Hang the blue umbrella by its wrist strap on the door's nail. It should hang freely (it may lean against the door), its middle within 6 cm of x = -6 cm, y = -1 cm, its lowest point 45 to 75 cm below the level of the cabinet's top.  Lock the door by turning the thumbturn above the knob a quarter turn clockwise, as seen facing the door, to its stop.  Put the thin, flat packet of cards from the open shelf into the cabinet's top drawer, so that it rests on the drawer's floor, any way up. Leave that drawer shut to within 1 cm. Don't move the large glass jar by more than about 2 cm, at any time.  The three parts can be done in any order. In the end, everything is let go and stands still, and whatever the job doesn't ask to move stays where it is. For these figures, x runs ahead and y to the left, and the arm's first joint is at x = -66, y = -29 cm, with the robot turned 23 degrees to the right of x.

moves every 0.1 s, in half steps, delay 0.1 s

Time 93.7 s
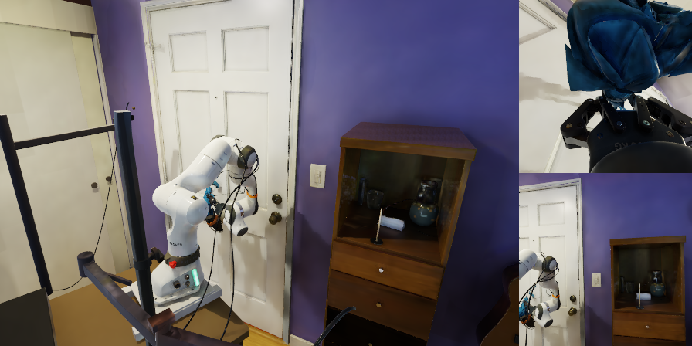C518 R426670647439476576467421449049e471575549

R502518508509504500490
R499516507508502503490
R498514505506502504490
R498514505506502504490
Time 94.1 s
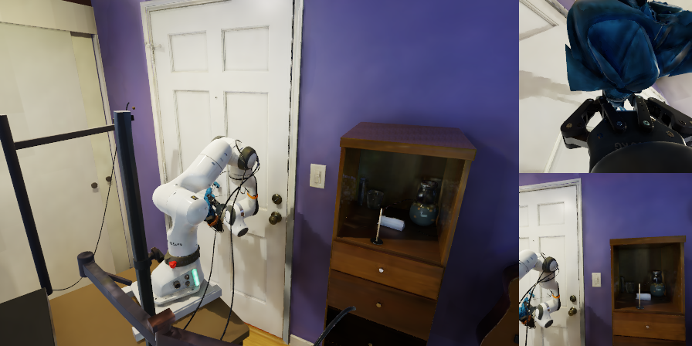C518 R426670647440475576465422447049e472576550

R498512505505502502490
R499512503
R499510503
R498506501
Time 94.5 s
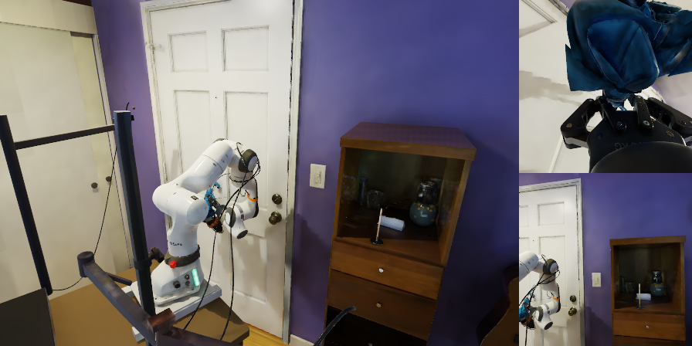C518 R427672648441472576466424445049e472579551

R496504500
R495502498
R495502498
R495502498
R495502498
R496500497
hold
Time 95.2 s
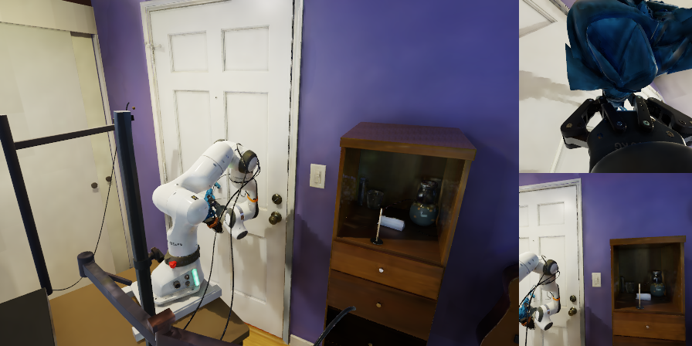C518 R426672648441472576466424445049e472580551

hold
hold
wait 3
R501500497
R502500499
